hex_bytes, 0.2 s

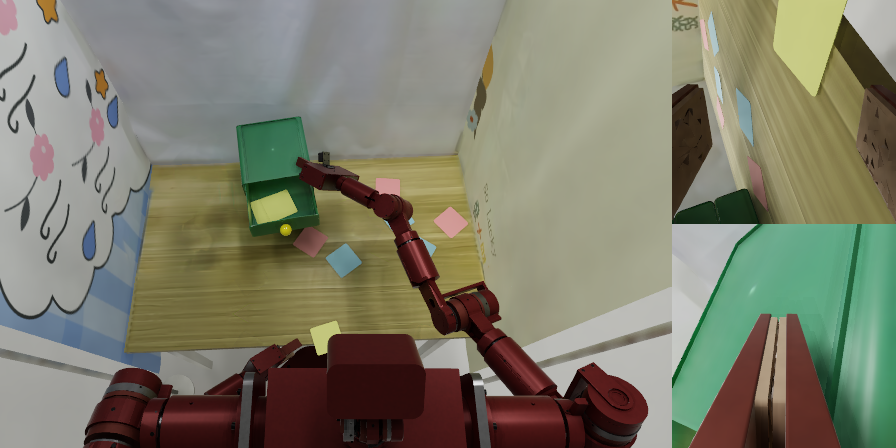R -76 1080 640, -72 34 61, 62 70 35, 0. L -97 1249 184, 71 46 54, -37 89 -27, 50. Camera 1313, 1 92 40, 100 -1 0

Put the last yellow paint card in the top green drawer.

800800800800800800FFF96786074381D89B843529
